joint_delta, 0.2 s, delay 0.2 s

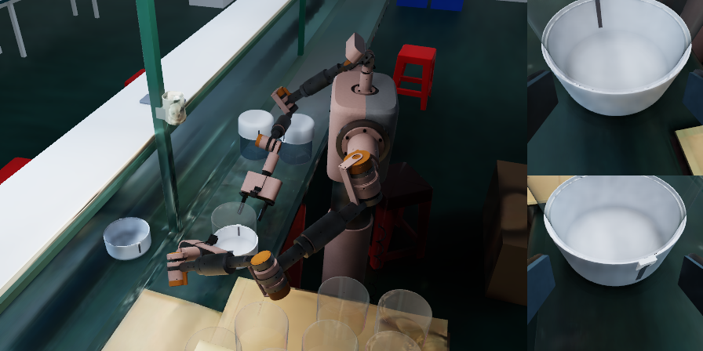R joints -42 77 8 -96 38 39 15, 380 85 118, 27 76 -60, 94 -33 0, 78. L joints 20 47 10 -60 34 -75 -66, 452 294 116, -27 -77 -58, -94 33 0, 78. Camera 108 1615 1360, 12 -82 -56, -99 -14 0

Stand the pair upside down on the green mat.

R490512489532497492490500 L520511505517500518516500
